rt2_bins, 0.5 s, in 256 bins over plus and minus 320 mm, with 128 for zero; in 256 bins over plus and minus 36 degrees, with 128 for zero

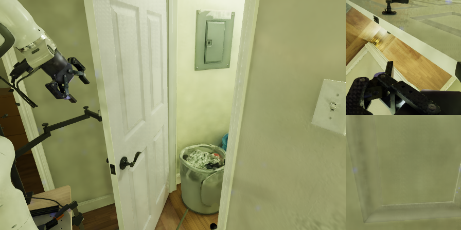R 263 170 482, 48 25 -84, 58 62 52, 88. Camera 249 -585 667, 42 82 -37, 89 -46 0

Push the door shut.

0 149 142 128 119 117 120 0
